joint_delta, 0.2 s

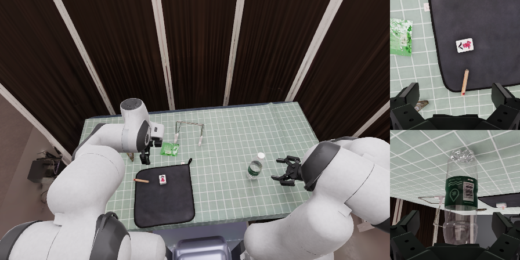R joints -12 4 -34 -152 62 108 -22, 348 -354 141, 40 76 -51, -89 46 -2, 85. L joints -2 -21 -1 -150 0 127 44, 395 228 235, -3 0 -100, -100 4 3, 85. Camera -85 20 1101, 57 0 -82, -2 -100 -2

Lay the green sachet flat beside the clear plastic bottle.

R494493494503468483519499 L493602495553498537509500
